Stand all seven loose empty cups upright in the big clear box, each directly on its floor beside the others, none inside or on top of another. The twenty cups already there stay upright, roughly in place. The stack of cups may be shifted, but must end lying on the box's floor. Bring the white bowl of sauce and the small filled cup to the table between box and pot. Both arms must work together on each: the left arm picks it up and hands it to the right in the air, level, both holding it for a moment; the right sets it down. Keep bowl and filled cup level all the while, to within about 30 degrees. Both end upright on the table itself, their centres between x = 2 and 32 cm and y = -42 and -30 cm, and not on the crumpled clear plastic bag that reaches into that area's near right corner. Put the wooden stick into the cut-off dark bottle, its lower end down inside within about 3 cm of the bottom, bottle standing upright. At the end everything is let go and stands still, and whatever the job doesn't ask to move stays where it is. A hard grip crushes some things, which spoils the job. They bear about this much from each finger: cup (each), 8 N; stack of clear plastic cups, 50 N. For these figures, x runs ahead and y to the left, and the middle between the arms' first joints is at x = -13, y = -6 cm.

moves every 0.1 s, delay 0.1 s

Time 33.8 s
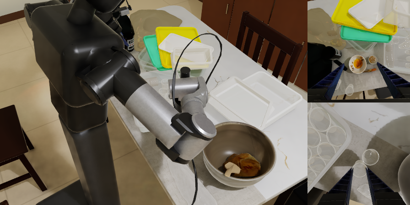C545 R531740445510599514583500444040e523656375 L463705571553583518534499406103e381684538

R500464500
R501456509
R498457514
R494471524501496499500
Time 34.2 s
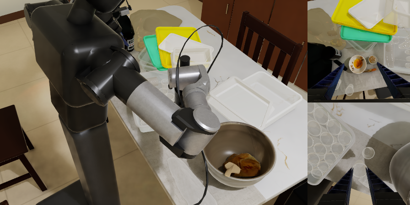C545 R530729445509599513583500444040e525652375 L463705571553583518534499406103e381684538

R492486532501495499500
R493496521501497500500
R495498520500497499500
R491499527499496499500e512503532
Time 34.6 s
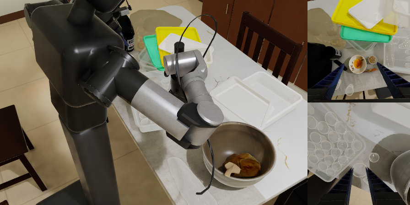C545 R527721456509599515586500448040e530654386 L463705571553583518534499406103e381684538

R493498521e510494522
R494498520500497500500
R491499528500497500500
R494499521
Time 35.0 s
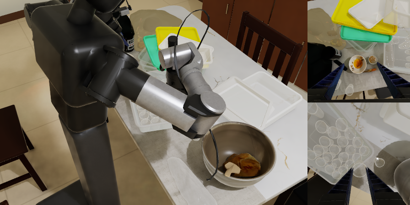C545 R524720464508599515588500452040e533655395 L463705571553583518534499406103e381684538

R494499520500497500500e507492522
R491499528500496500500e508490532
R494498520
R494499520500498500500
